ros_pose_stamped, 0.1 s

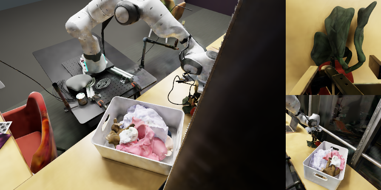R 666 332 58, 2 0 -100, 12 99 1, 60. Camera 964 -311 827, -53 41 -74, 61 79 0
pose: {position: {x: 0.6657, y: 0.3318, z: 0.0579}, orientation: {x: 0.060, y: 0.998, z: 0.003, w: 0.009}}
gripper: {position: 0.0603}

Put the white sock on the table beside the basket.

pose: {position: {x: 0.6560, y: 0.3095, z: 0.1382}, orientation: {x: 0.043, y: 0.999, z: -0.002, w: 0.000}}
gripper: {position: 0.0602}
